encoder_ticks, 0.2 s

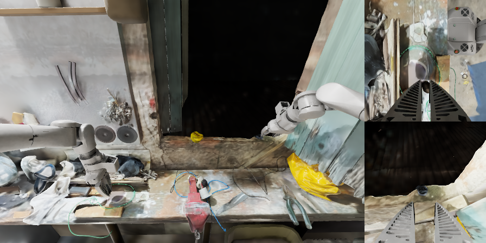R joints 18 -66 -64 -80 107 -50 -35, 732 -447 236, 61 -10 -79, -17 -99 0, 50. L joints -45 67 122 -91 -16 20 -59, 508 383 74, 0 -5 -100, -100 0 0, 18. Base. Camera 58 24 700, 88 0 -48, 0 -100 -1
2249,1299,1318,1136,3266,1475,1650,50,1541,2806,3436,1008,1868,2273,1380,18,0,0,2048

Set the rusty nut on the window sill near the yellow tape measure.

2244,1285,1320,1121,3298,1463,1627,51,1527,2815,3430,990,1866,2293,1368,12,0,0,2048
